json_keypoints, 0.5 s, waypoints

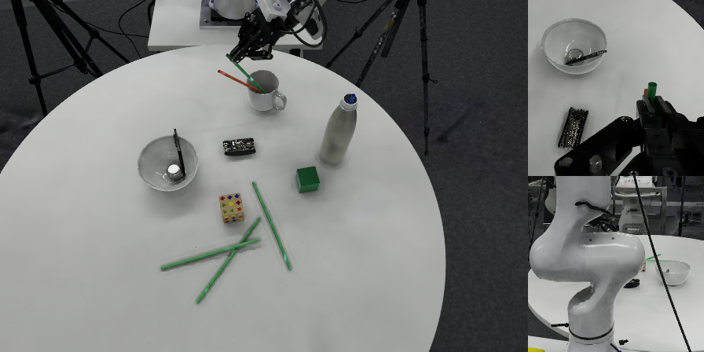R 474 29 244, 18 -73 -66, -94 -33 12, 7. Camera 1081 95 828, -45 0 -89, 1 100 -1
{"arm": {"points": [452.6, 116.5, 323.3, 486.7, 33.2, 242.9, 461.3, 24.2, 246.1]}}

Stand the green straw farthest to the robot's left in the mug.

{"arm": {"points": [453.0, 119.1, 308.5, 487.1, 35.8, 228.1, 462.1, 26.8, 231.2]}}
